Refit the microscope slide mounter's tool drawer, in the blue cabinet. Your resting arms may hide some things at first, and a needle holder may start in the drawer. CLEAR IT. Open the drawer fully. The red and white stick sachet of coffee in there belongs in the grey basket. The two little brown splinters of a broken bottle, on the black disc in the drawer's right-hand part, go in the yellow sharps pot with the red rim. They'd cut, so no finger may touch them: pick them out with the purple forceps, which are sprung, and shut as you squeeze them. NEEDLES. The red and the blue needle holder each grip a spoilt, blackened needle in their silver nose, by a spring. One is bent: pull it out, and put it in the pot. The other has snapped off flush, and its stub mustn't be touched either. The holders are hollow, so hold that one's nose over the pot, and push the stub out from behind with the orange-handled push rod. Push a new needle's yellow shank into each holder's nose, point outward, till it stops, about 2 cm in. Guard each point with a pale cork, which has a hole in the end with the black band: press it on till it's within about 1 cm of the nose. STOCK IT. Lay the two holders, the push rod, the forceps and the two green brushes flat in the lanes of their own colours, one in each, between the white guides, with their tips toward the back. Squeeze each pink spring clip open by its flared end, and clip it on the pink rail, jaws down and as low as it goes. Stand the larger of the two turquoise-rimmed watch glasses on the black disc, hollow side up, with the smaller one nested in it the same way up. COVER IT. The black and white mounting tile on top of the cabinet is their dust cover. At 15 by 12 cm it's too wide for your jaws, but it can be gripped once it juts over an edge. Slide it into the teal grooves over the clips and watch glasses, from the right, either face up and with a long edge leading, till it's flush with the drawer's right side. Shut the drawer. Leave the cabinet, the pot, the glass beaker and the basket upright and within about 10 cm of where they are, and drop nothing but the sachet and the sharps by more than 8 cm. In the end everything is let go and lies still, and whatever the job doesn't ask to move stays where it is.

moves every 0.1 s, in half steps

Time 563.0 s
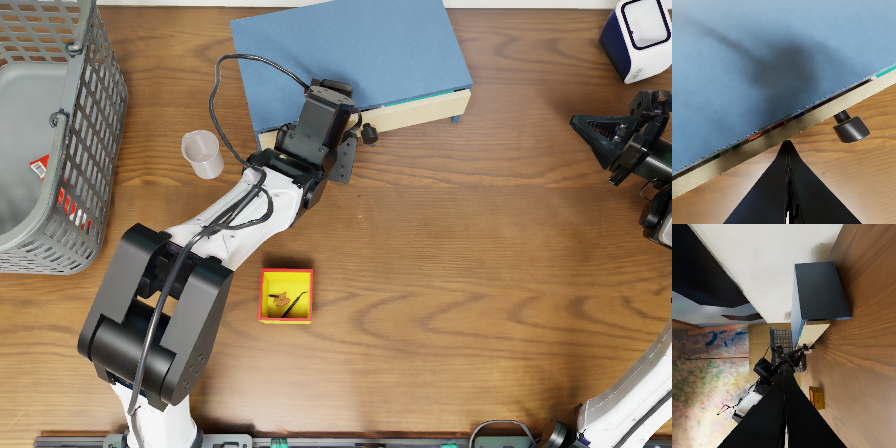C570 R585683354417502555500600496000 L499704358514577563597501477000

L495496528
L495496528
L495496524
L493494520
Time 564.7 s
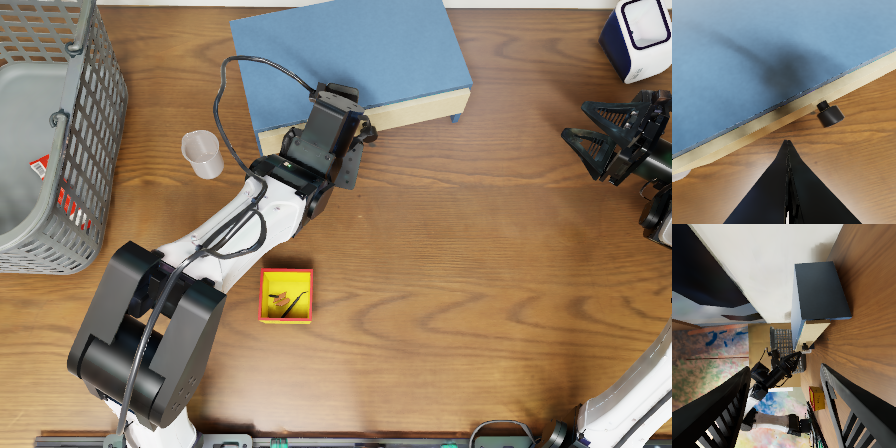C570 R585683354417502555500600496075 L501697352513576564597503477009

R500500500500500500529 L529408392500500496540
R500502500500500500514 L521424399498498497540
R500502500500500500505 L519436407496498497540
L513464433496498497540
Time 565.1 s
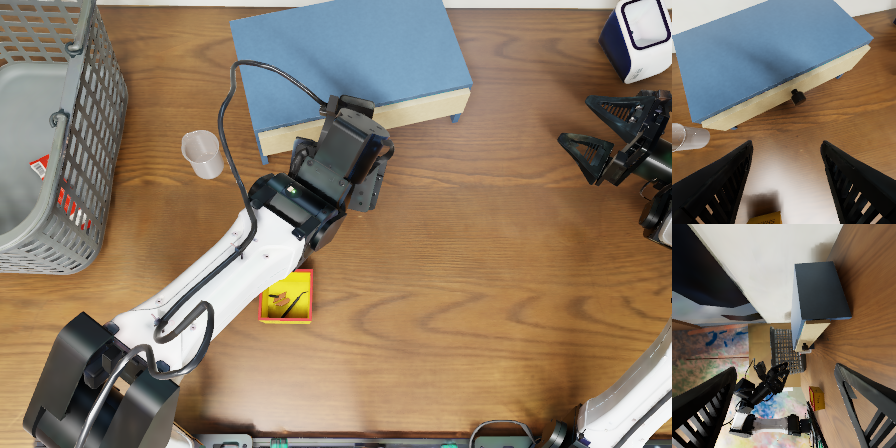C570 R585683354417502555500600496096 L505684339513575564597503477076

L510480460497498495528
L506490474498498497513
L507492475
L508492477
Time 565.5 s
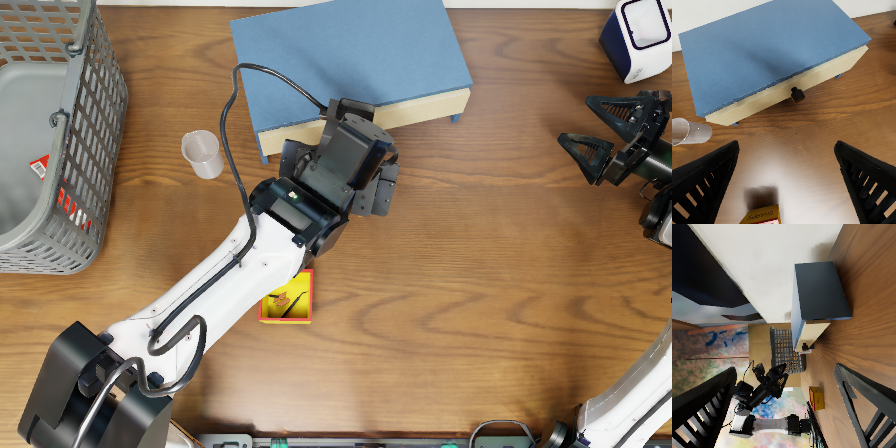C570 R585683354417502555500600496096 L505683338511576564598503479096

L510492476
L508490482
L504494486
L501502490
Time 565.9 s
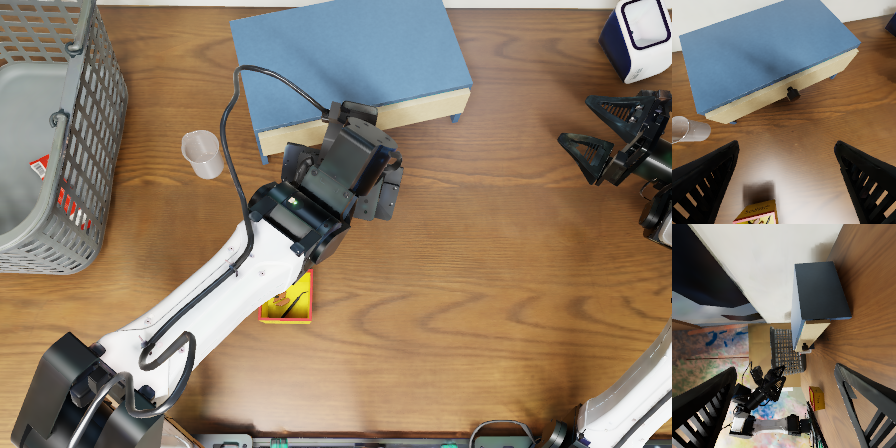C570 R585683354417502555500600496096 L506681336513575565598502478096

L501508493
L499510494
L500510496
L500510496
L500508496
L498508497
L498508497
L498508497
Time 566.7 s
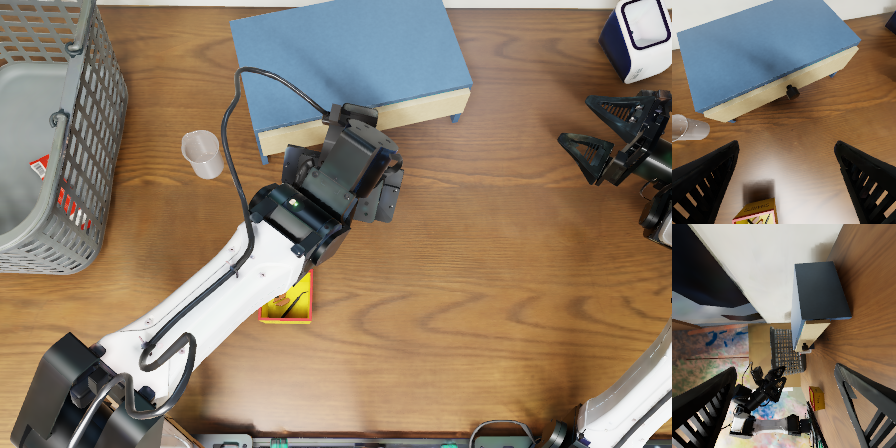C570 R585683354417502555500600496096 L506682336513576564598502478096

L499504498
hold
hold
hold
